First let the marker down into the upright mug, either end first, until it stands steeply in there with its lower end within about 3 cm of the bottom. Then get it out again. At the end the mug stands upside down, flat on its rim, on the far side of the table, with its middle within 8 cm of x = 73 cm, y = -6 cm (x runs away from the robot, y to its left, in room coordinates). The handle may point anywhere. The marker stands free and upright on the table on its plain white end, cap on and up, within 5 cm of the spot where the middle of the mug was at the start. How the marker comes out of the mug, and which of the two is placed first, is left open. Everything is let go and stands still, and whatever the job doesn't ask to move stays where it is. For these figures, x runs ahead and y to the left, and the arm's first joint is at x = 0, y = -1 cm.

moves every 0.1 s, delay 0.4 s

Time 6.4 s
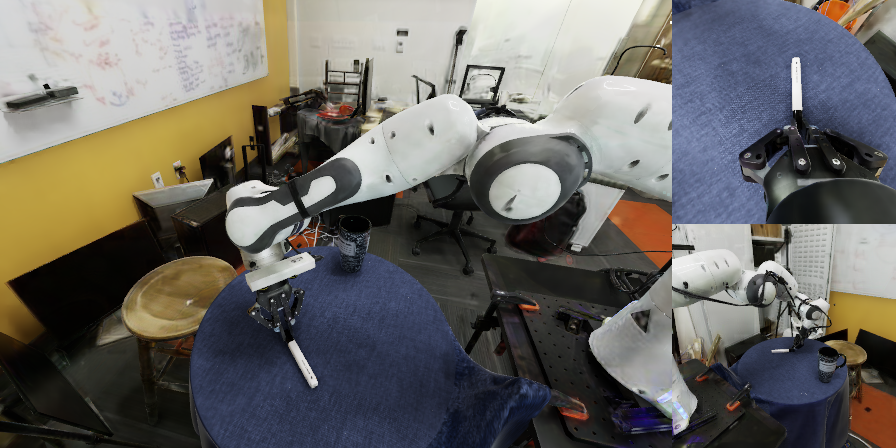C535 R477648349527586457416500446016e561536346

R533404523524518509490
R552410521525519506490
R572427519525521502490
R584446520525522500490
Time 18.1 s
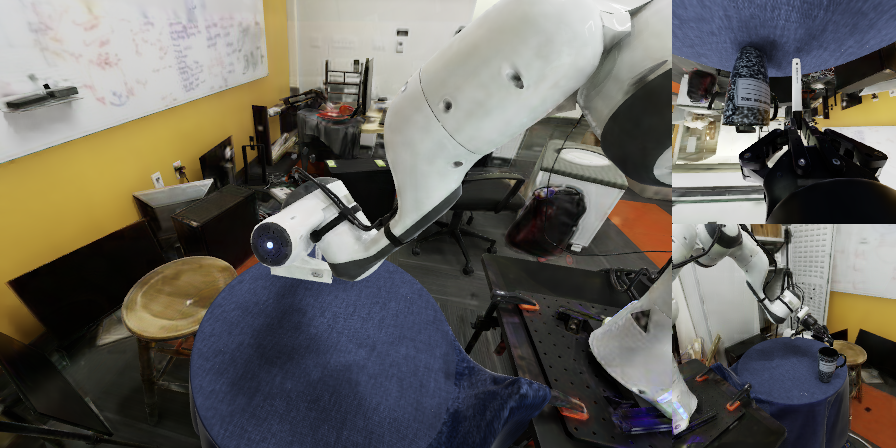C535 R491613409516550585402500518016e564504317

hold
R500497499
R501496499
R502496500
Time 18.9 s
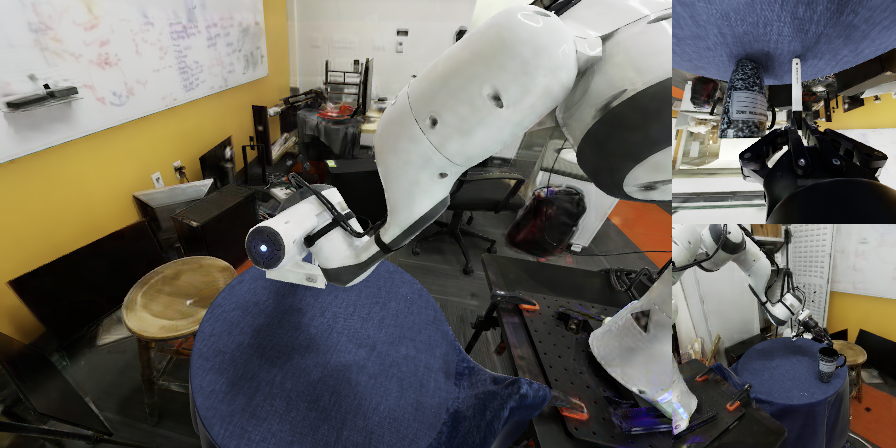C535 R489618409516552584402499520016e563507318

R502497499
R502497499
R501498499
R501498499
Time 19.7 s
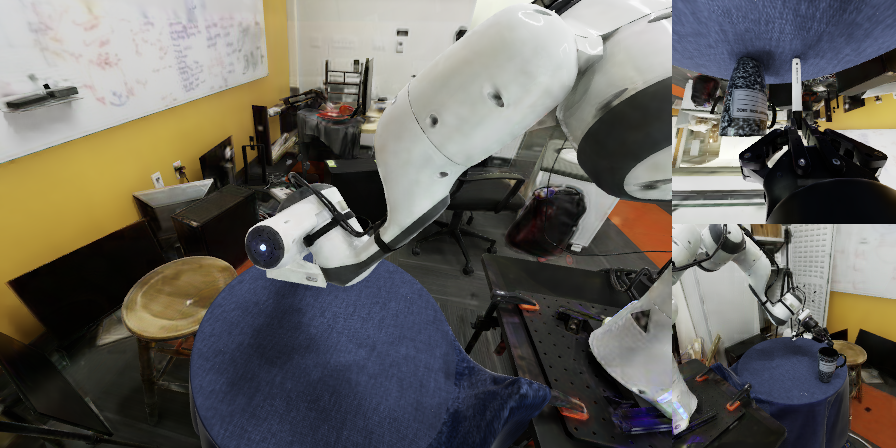C535 R490617409517552584402500520016e563507318

R502501499
R502504499
R501507499
R500506499
R499506499
R498505499500499500527
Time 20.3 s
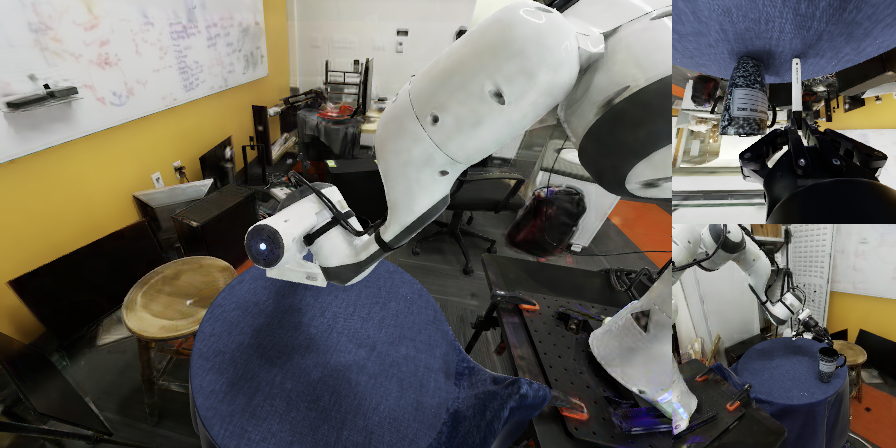C535 R490617409517552584402500520016e563507318

R498504499501499500527
R498504500501499501527
R498504500501499501519
R498503500501499501510
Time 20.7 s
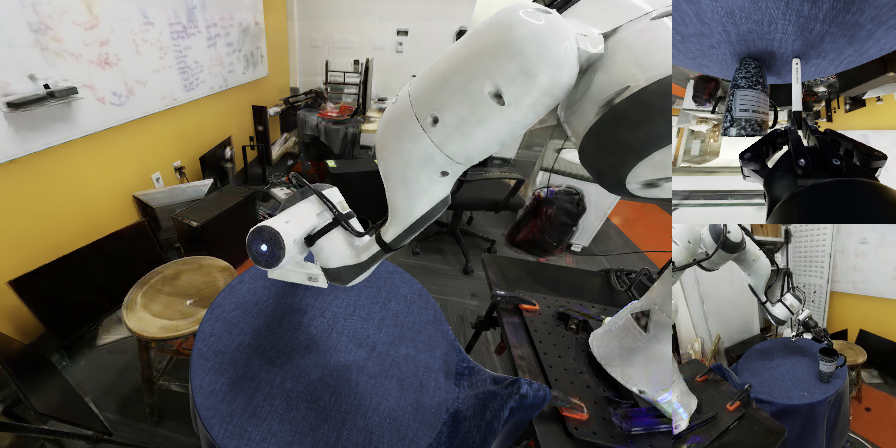C535 R491617409518552584402501520016e563507318

R497503500
R497503501
R497503502
R497502502
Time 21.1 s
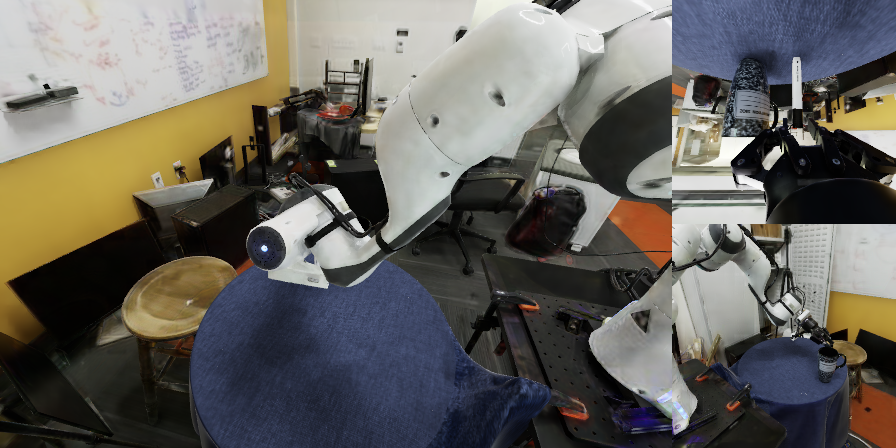C535 R491618409518552583402501520042e563507318

R497501502
R496500502
R497499503
R497498503
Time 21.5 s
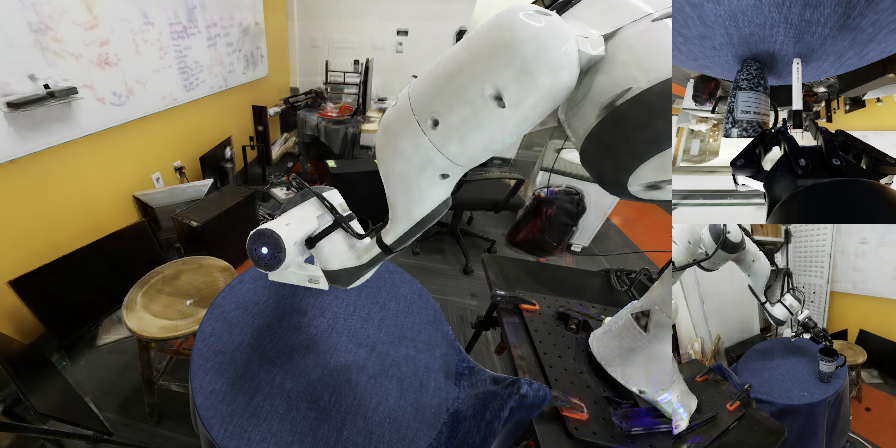C535 R491618408518552584402501520043e563507318

R495492492
R494486481
R493477461499496493540
R495468445498493485540
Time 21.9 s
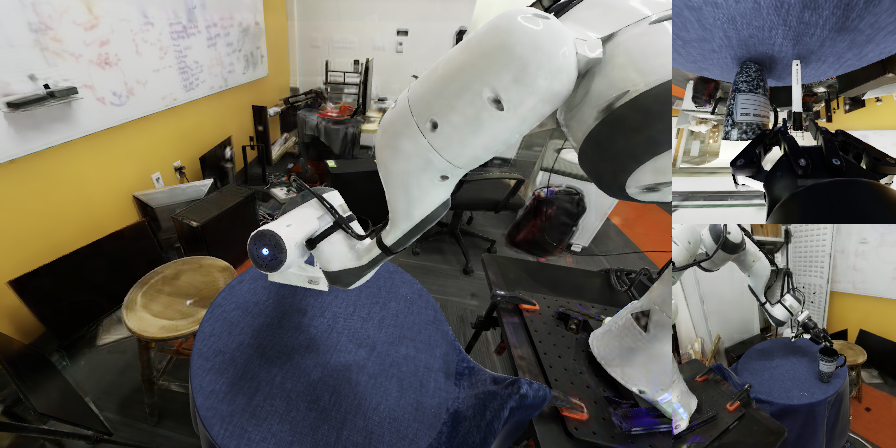C535 R491619408517552584402500520043e563507317

R505474451496486471540
R515484462494481460535
R525496478493477452526
R530503489493475448518
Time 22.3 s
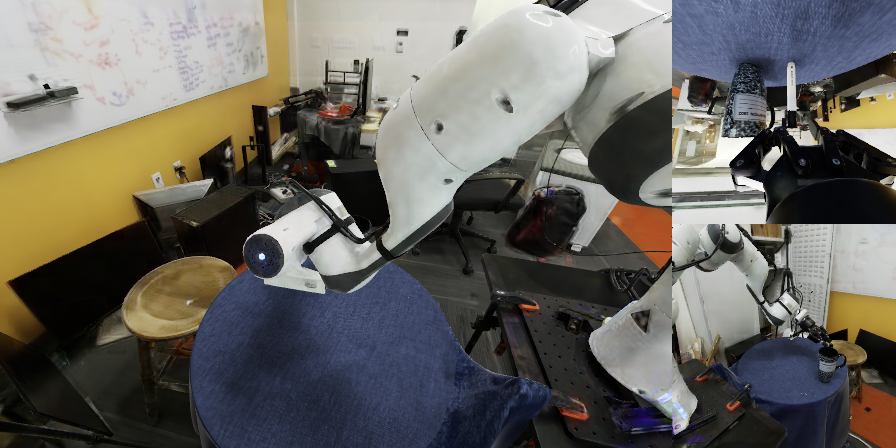C535 R487617403515551585401501516049e563507315

R530505492492475447510
R529504490492475446500
R527502489492474446500
R526501488492474446500
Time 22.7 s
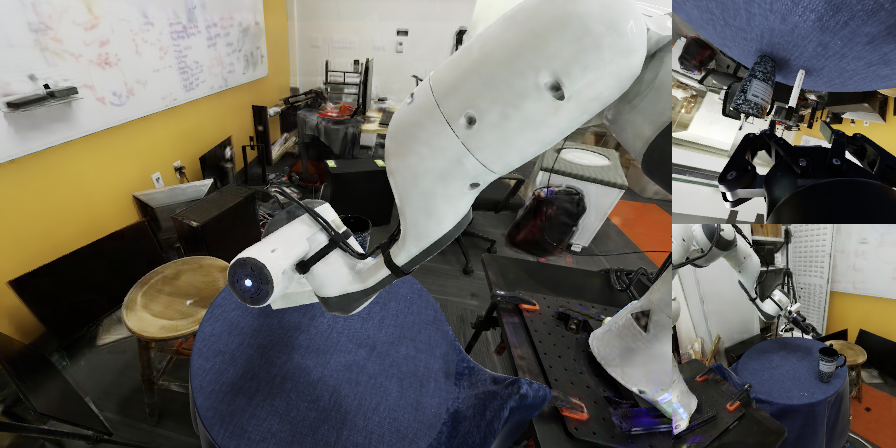C535 R487614392514548586406535496083e565504310

R527501489492475446500
R527502491493476446500
R527503494493477445500
R527504496494478444500
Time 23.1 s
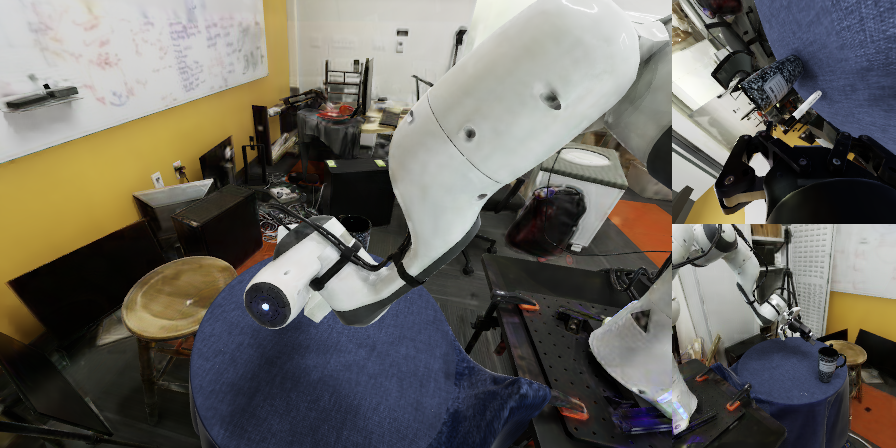C535 R493618391514545588439575472088e565504310

R527506499496480443500
R525509501497481443500
R524512502498481443500
R523515503499481443500
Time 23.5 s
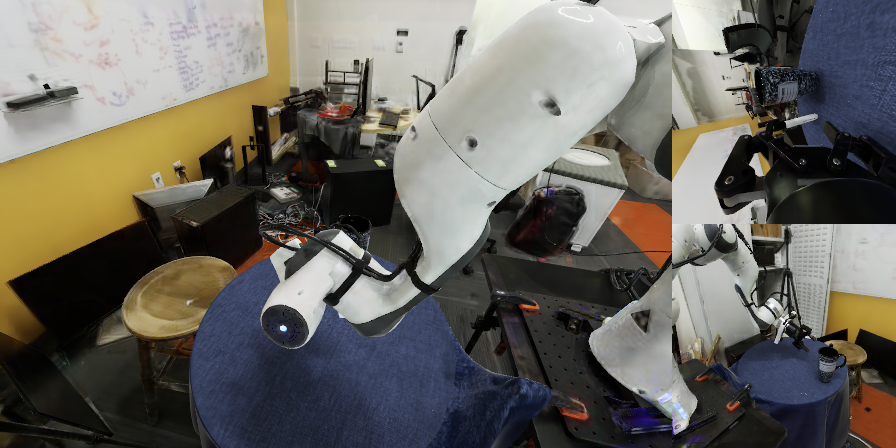C535 R498622389514542590493591459088e565504311

R522516504499481443500
R522516504500482443500
R521516505500482443500
R521515505500482444500
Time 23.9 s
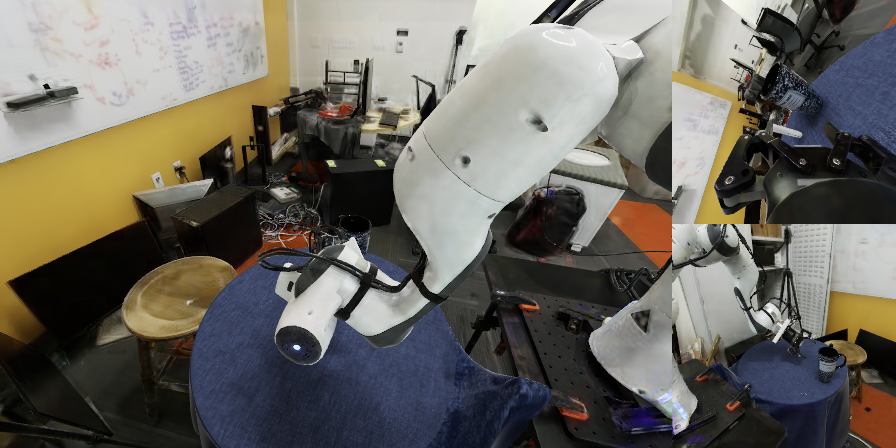C535 R504625389516536592549578461088e564506311

R518512504500485452500
R515508502500488461500
R510501501500493475500
R507497499500497485500
